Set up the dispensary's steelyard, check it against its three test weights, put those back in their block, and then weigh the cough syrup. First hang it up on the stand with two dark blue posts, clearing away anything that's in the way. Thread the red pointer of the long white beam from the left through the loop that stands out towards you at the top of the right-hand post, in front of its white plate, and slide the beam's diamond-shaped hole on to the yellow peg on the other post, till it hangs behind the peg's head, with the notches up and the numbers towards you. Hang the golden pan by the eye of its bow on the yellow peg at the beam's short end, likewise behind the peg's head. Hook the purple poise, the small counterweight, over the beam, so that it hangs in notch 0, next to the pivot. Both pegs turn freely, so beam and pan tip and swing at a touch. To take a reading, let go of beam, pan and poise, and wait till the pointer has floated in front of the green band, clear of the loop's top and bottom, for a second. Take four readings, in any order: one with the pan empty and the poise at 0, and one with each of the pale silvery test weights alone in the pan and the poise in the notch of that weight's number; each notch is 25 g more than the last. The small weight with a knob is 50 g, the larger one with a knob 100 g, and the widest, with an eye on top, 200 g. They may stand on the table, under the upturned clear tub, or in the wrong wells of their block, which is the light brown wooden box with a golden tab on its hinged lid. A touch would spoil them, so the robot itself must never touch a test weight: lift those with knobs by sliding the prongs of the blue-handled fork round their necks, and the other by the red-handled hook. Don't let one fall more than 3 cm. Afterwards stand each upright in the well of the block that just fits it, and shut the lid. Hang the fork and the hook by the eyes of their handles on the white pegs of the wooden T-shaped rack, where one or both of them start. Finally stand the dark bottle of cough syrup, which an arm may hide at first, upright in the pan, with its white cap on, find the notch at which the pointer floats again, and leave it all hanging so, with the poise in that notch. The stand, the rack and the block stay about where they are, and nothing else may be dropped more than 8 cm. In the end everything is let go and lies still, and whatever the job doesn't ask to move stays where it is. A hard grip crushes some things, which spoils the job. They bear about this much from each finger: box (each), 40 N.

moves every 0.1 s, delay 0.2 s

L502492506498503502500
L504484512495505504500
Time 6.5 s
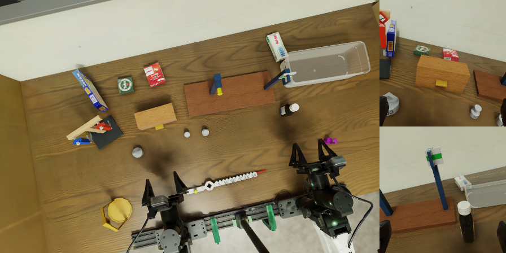C585 R599685253483508598596522515095 L475688225474512596594478528094

L509472520491510507500
L512453526492514511500
L516447527493518513500
L519453525493520515500
L523463516491521515500
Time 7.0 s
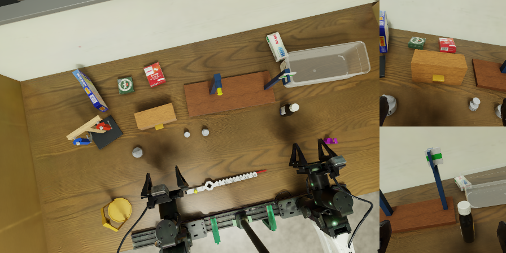C585 R599685253483508598596522515095 L477683232483528595597488521094

L525469510491521515500
L527473504492522515500
L528476501492522515500
L528479499492522515500
L527480499493521515500
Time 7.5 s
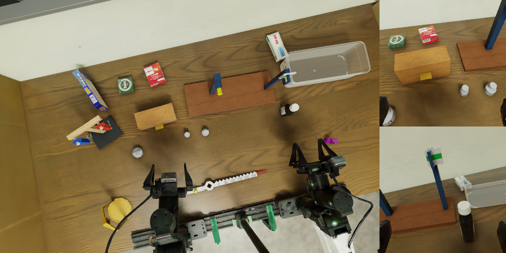C585 R599685253483508598596522515095 L485678234500547588600504498094

L526480499493521515500
L525481498492520514500
L523481499493520514500
L522481500493519514500
L521483499493519514500
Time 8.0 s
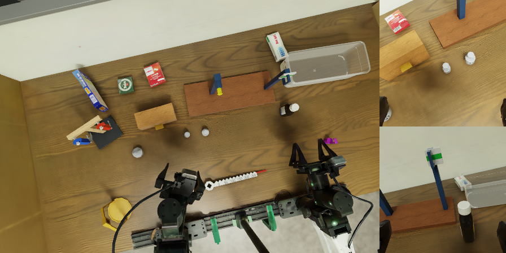C585 R599685253483508598596522515095 L496678231514566574594515468094

L521482500493518514500
L520483500493518514500
L520484500492518513500
L520485500492518513500
L521485501492518512500
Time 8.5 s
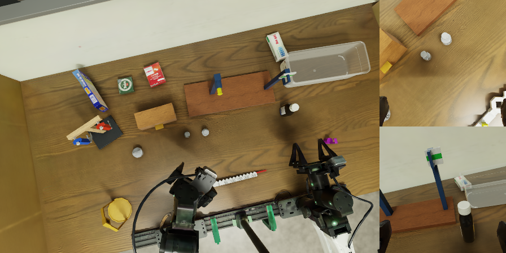C585 R599685253483508598596522515095 L505678228518583553579519442094

L521486501493518512500
L521487501492518512500
L520492499492518512500
L519497499492518511500
L516510494492517511494
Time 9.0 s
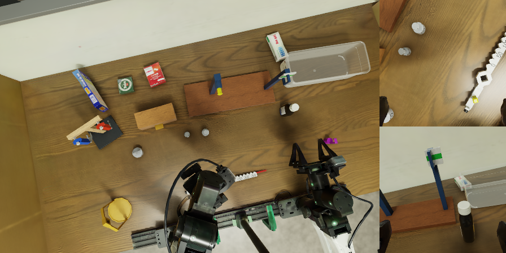C585 R599685253483508598596522515095 L514678225514594530559516421094

L515519491492517510494
L510515493494512507500
L504523489494510507488
L501532486493509507488
L502540483493510507494
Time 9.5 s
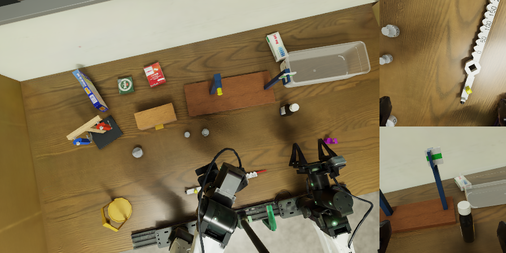C585 R599685253483508598596522515095 L520685221508598516542511410083

L502529489495508505500
L500529488495508505490
L501532489496508505490
L500539484494509506495
L500530487495507505500
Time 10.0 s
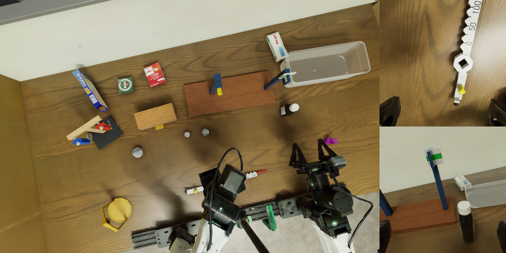C585 R599685253483508598596522515095 L520699215503600508532506405069

L499527490496505504493
L500526493497505503493
L500527492497505503500
L500523492497505503500
L500518494498504503500
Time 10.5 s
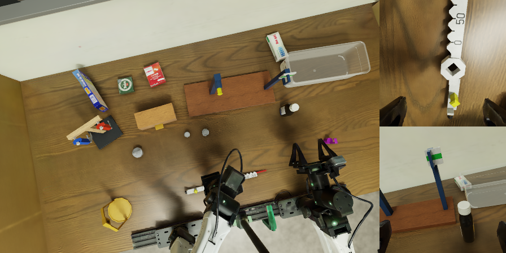C585 R599685253483508598596522515095 L520712211498600501526502403063

L500511496498503502500
L499510498
L500510500
L500511499
L499511499
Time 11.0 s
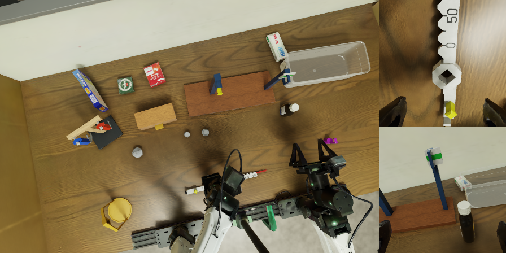C585 R599685253483508598596522515095 L520717210497600500524500403063

L499510499
L499510499
L499508499
L499505499
L500503500
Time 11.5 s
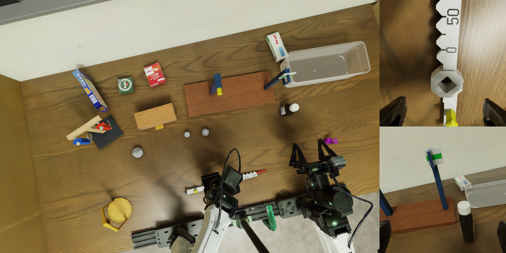C585 R599685253483508598596522515095 L520720209496600499523500403063

L500503501
L500503500
L500502500
hold
hold
hold
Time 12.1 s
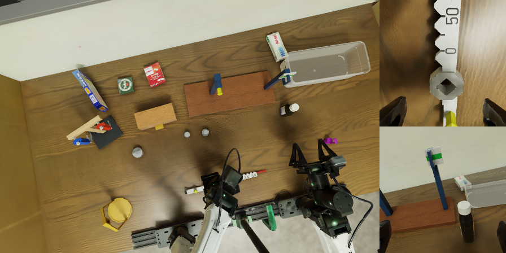C585 R599685253483508598596522515095 L519721209496600499523500403063

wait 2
L500507500
L500513500
L499511498
L498510498
L499509499
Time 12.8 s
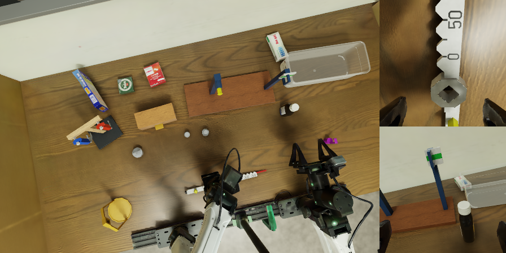C585 R599685253483508598596522515095 L519724209496600499522500402063

L499510499
L499509498
L499508499
L499508499
L499508499
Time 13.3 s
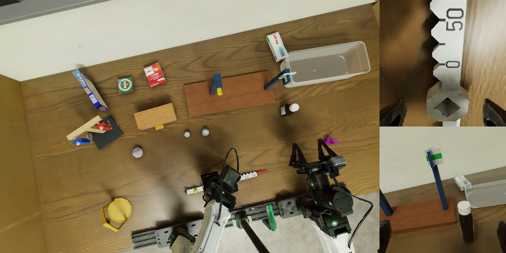C585 R599685253483508598596522515095 L519728209496600499522500402063

L499507499
L499504499
hold
hold
hold
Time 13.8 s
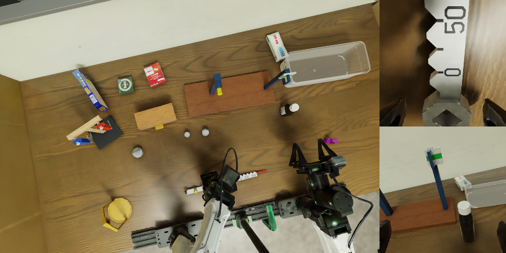C585 R599685253483508598596522515095 L519731209496600499522500402063

L500500500500500500460
L500500500500500500460
L500500500500500500460
L500500500500500500465
L500500500500500500465
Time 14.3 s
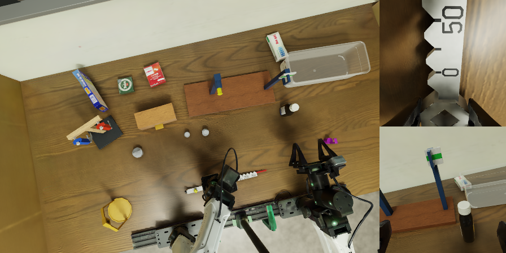C585 R599685253483508598596522515095 L519731209496600499522500402036

L500500500500500500465
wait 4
L500484500
L500469500
L501452507504500500490
L507442520510500497490
L508446536519499498490
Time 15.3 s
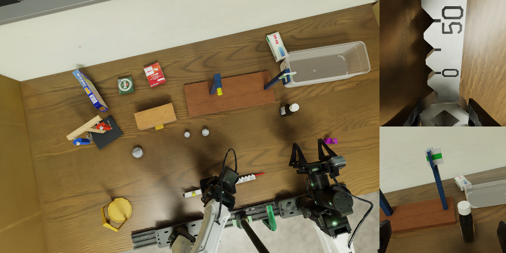C585 R599685253483508598596522515095 L516726205491599493522495403036

L505455544524499501490
L499463546527498505490
L496466548528498506490
L495465551530497506490
L495463552531496506490
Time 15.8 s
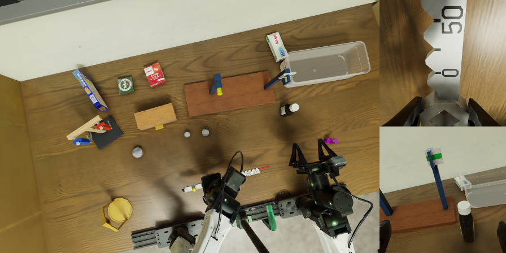C585 R599685253483508598596522515095 L517713217488598516521518404036

L494462551531496507490
L493462550531497507490
L492464549531497508490
L490467546530497509490
L485471541528496510490
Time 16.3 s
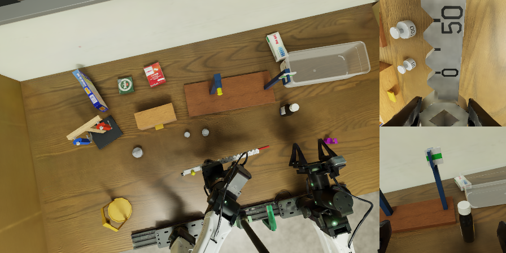C585 R599685253483508598596522515095 L516705236481584550521553418036

L480475537526495512490
L480475536524495513490
L478476536523494514490
L478478535522494514490
L478479533521494515490
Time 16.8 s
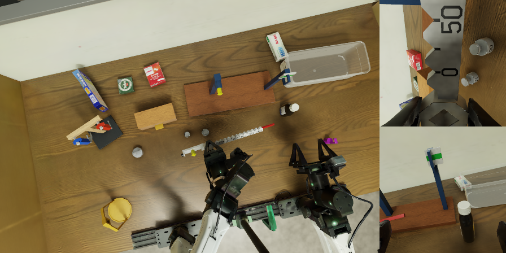C585 R599685253483508598596522515095 L516696254475557579519582446036

L479482528517494514490
L481485523514494514490
L483487521512495513490
L484488521512495512490
L485488521511495511490
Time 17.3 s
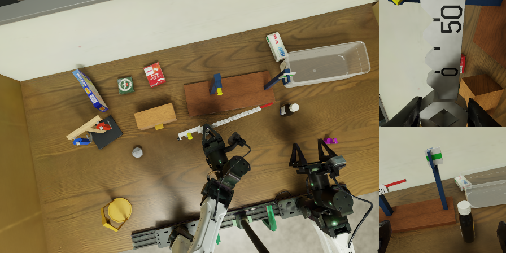C585 R599685253483508598596522515095 L512688268467527591512596476036

L486488521511496511490
L492485525511497510490
L497483528510499509490
L500485524507499507490
L508481522506502504490
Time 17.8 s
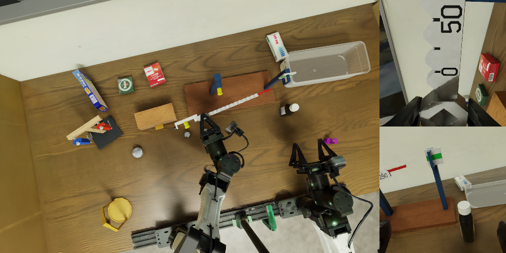C585 R599685253483508598596522515095 L510685277463506593502600494036

L514482520505504501490
L517484520505505499490
L517485518505505498490
L515484516505504498490
L514483515505504497490
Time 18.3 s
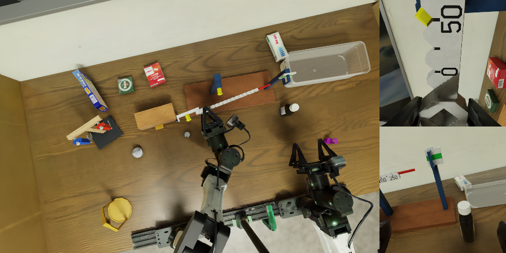C585 R599685253483508598596522515095 L512685283464503593497600495036

L514483513505504497490
L514486512505504497490
L514489512504504497490
L514490512504504497490
L512487511505503497490
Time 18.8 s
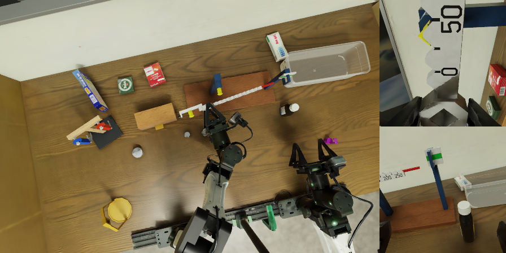C585 R599685253483508598596522515095 L515685285466503594496600496036

L511485510505503497490
L509484509505503497490
L508483508505502497490
L508483508505502497490
L507484508505502497490
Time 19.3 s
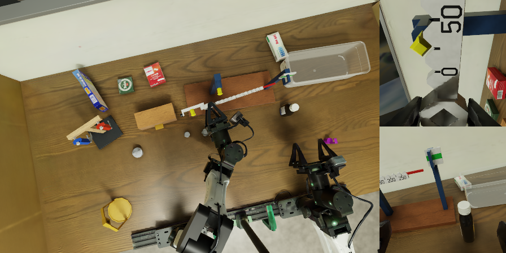C585 R599685253483508598596522515095 L516686286468503595496600495036

L506487506504502497490
L504493503
L502496501
L501498500
hold
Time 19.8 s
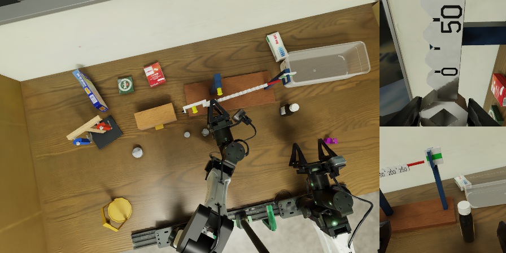C585 R599685253483508598596522515095 L518682288469500595498600499036

hold
L504498501
L508498503
L511500504
L511504503499500501490
L506507502
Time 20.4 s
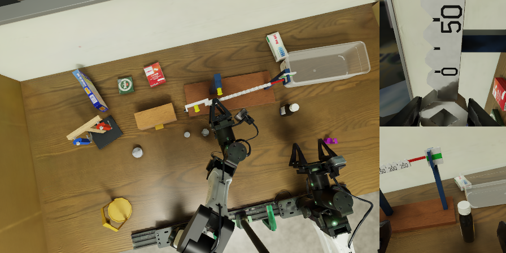C585 R599685253483508598596522515095 L521680289471498596500600502036

L506507502
L507505502
L506505502
L505506501
L505506501498499501490
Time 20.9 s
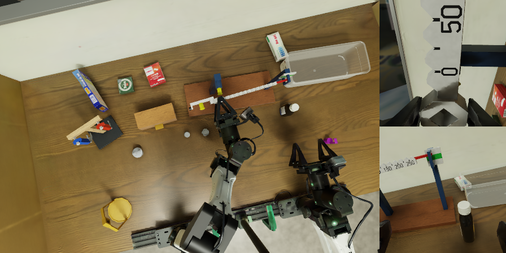C585 R599685253483508598596522515095 L525680290473498596500600502036

L504506502
L502506501
L500506500
L498506499
L498506499
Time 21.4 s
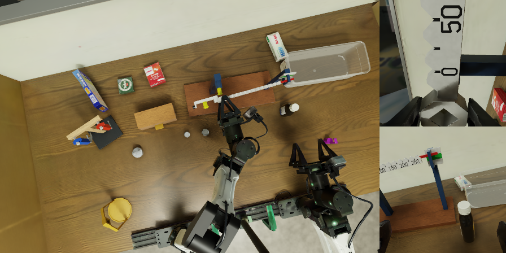C585 R599685253483508598596522515095 L527680291473498596500600502036

L498506499
L498505500
L498504500
L498502500
hold
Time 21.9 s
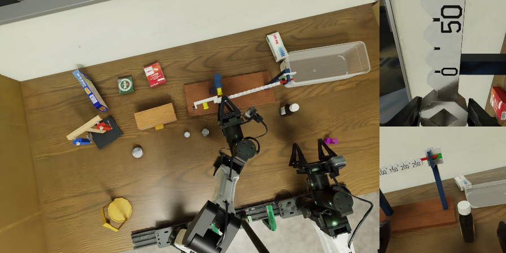C585 R599685253483508598596522515095 L527682291472500596499600500036

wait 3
L497499501
L495499502501499500490
L495499502
L497499501
L498498501
L498498501
L498498501
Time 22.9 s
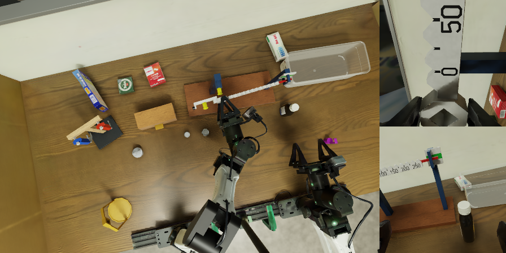C585 R599685253483508598596522515095 L527682290472500596499600500036

L498498501
L498498500
L498499500
L498499500
hold
hold
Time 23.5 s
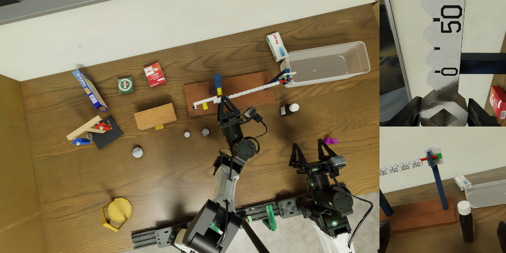C585 R599685253483508598596522515095 L527682291472499596500600501036

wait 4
L499500503500502500490
L499500506500503500490
L500500505
L502500507500505501490
L504500508500506501490
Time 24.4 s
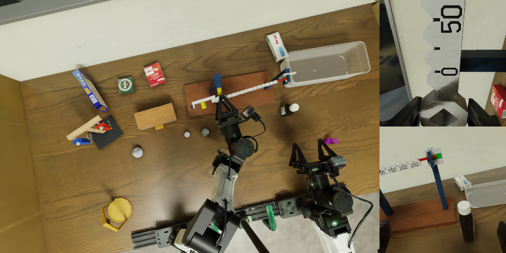C585 R599685253483508598596522515095 L525682291471499596499600501036

L504500510500507501490
L504500511500507500490
L505500510500506500490
L504500509500505500490
L504500508500505500490
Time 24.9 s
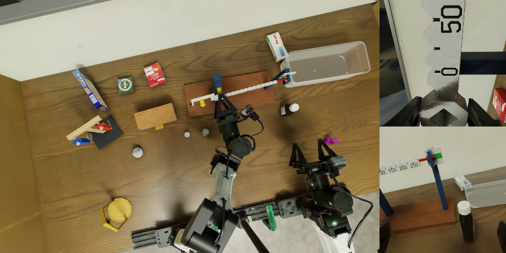C585 R599685253483508598596522515095 L525682293475499597498600501036

L502499505
L502499503
L501499502
hold
hold
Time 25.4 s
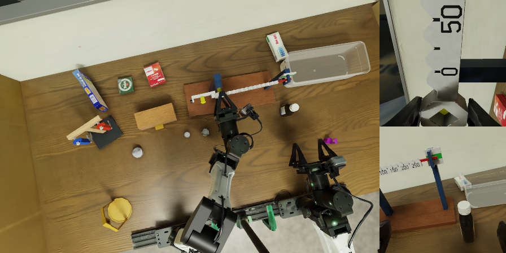C585 R599685253483508598596522515095 L525682295479499598499600501036

hold
hold
L500501503
L499501506500502500490
L499501506
L500501506500504500490
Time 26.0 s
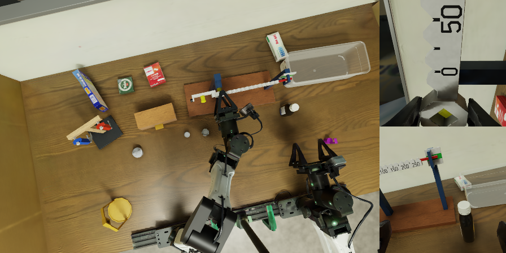C585 R599685253483508598596522515095 L525682296479499598499600501036

L501500507500504500490
L501500506500504501490
L501500504
L502502501
L502501500
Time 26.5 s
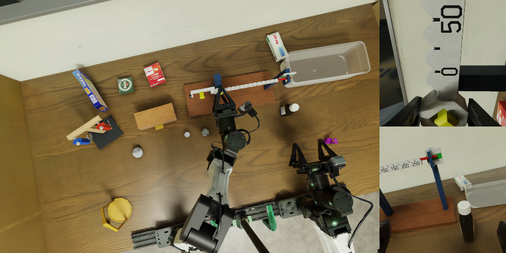C585 R599685253483508598596522515095 L525681298483499598498600501036

L502502500
L502502500
L501502500
hold
hold
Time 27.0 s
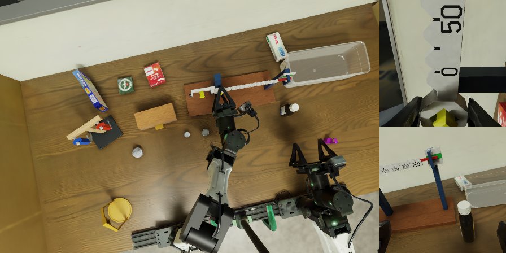C585 R599685253483508598596522515095 L525682298484499599498600501036

hold
L502502499501500499490
L504504499501500498490
L504504498
L503503498
L501500498
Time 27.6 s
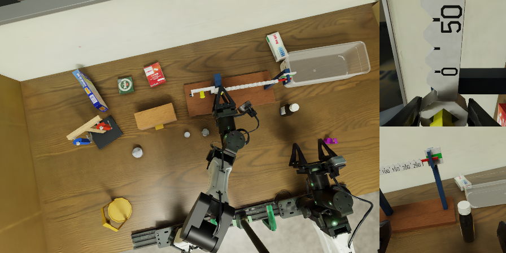C585 R599685253483508598596522515095 L525683299484499599498600501036

hold
L501500498
L502500498
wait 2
L501501499500500499540
L501501499500500499540
L501501499500500500533
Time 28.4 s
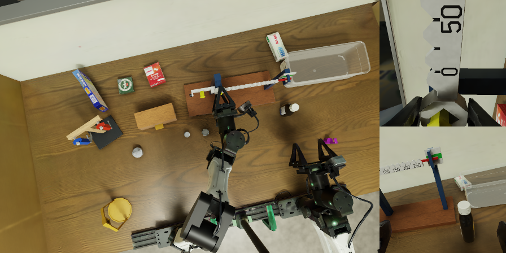C585 R599685253483508598596522515095 L525683299484498599499600502043

hold
L500502499
L499502499
L499502500
L499502500
L499502500
L500502500
L499502500
L500502500
L500502500
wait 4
L501502488
L503501477
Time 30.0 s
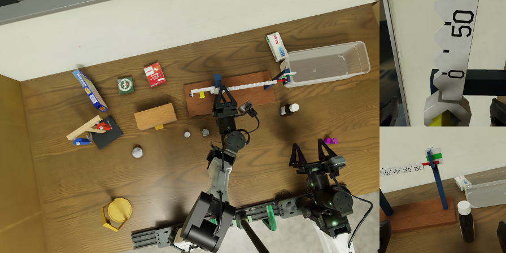C585 R599685253483508598596522515095 L526683298484498599500600502075

L505502464
L505492458501500498500
L495480460504497493500
L485476464505494487500
L470479475505490481500
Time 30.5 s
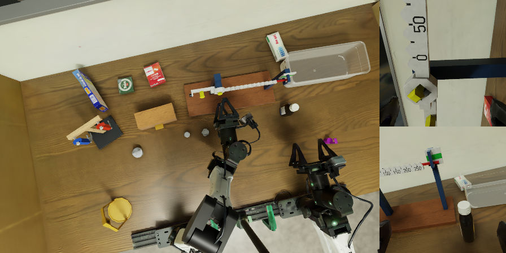C585 R599685253483508598596522515095 L528688286485502599497600498075

L461482483505487476500
L457484488506487473500
L452485490506486471500
L452485490507486471500
L454484490508487470500
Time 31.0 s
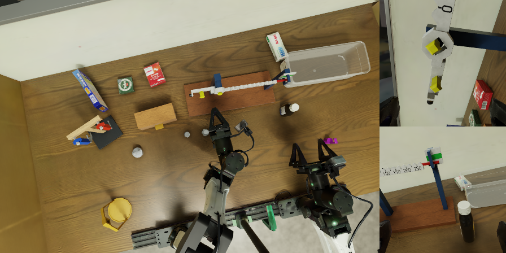C585 R599685253483508598596522515095 L516686280473505596519598500075

L456485489508487470500
L457486488509487470500
L458486485511486471500
L459487483511486471500
L459489481511485472500
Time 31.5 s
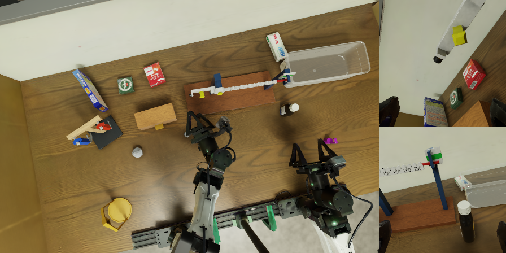C585 R599685253483508598596522515095 L500684277459513590548587509075

L460488479513485473500
L462489477514484474500
L463492475514483475500
L463492474515483475500
L463492472515482476500
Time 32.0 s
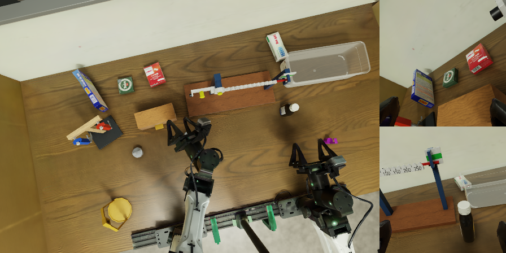C585 R599685253483508598596522515095 L486683271447520583567569526075

L463492471515482476500
L464492472516482477500
L474492480514487483500
L478494480513488485500
L480497479510488486500
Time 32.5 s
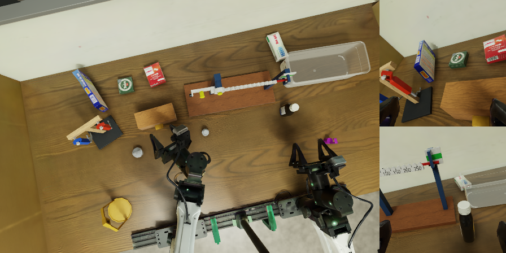C585 R599685253483508598596522515095 L473682262437525573574546549075

L478497478510488486500
L483494484510491490500
L486494485510492491500
L488497485507492492500
L488497484507492493500
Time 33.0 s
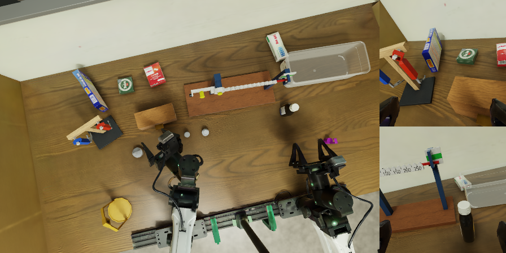C585 R599685253483508598596522515095 L467682258433528568574532560075

L488495486507493494500
L488495486507493494500
L488497485506493495500
L488498485506493495500
L490497486505494496500
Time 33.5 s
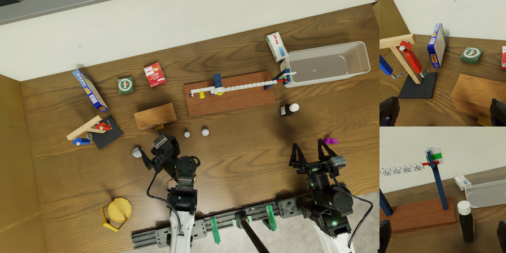C585 R599685253483508598596522515095 L465682255431530565572524565075

L492497489504495497500
L494496491503496498500
L494497491502497499500
L494496492502497499500
L494496492503497499500
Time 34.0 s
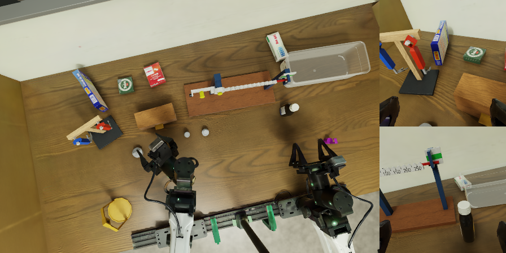C585 R599685253483508598596522515095 L463683253430531564571520568075

L496497494502498499500
L497499496
L499500498
hold
hold
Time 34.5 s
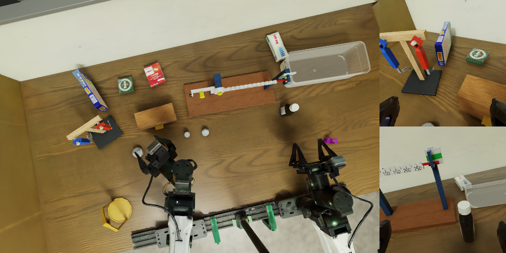C585 R599685253483508598596522515095 L462681252428530563569518570075

hold
hold
L493501490504495496500
L485502480508489492500
L480501472512484488500
L480500470515482487500
